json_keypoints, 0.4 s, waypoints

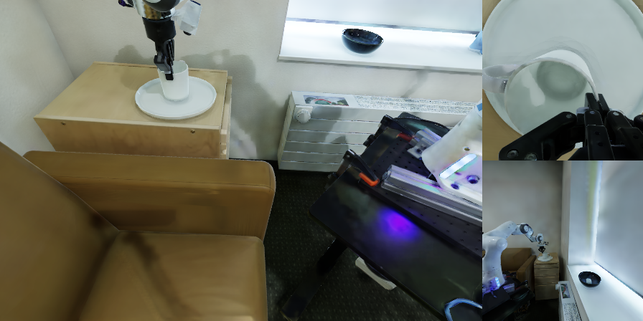R 711 303 143, 6 -6 -100, -70 71 -9, 5. Camera 103 627 484, 46 -51 -72, -70 -72 6
{"arm": {"points": [703.7, 310.6, 262.0, 720.4, 294.0, 143.7, 702.6, 312.0, 141.4]}}

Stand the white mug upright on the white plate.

{"arm": {"points": [702.6, 310.8, 257.2, 717.8, 294.3, 138.7, 701.2, 311.2, 136.6]}}
